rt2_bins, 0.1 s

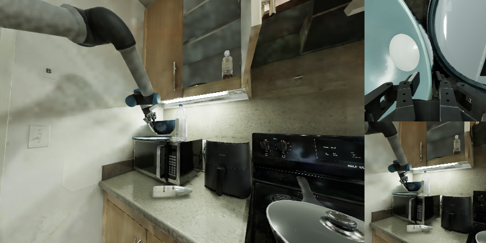R 844 308 402, 53 -4 -84, -84 8 -54, 26. Camera 72 -346 370, 90 44 6, 44 -90 1

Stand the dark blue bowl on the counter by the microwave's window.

0 118 129 132 128 128 128 255
